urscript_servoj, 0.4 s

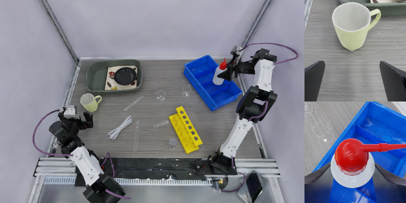R joints -25 127 122 -75 -66 -77, 468 -364 198, 45 80 -39, 87 -49 -3, 57. L joints 45 30 12 -3 43 14, 234 386 127, 96 1 -26, 1 -100 1, 86. Camera -171 -10 951, 51 3 -86, 1 -100 -2
servoj([-0.4338, 2.2124, 2.1338, -1.3103, -1.1532, -1.3429]) # right
rq_move(88) # right
servoj([0.7862, 0.5207, 0.2103, -0.0599, 0.7474, 0.2499]) # left
rq_move(2) # left

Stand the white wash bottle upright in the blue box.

servoj([-0.4497, 2.2130, 2.0951, -1.2560, -1.2130, -1.3546]) # right
rq_move(208) # right
rq_move(0) # left
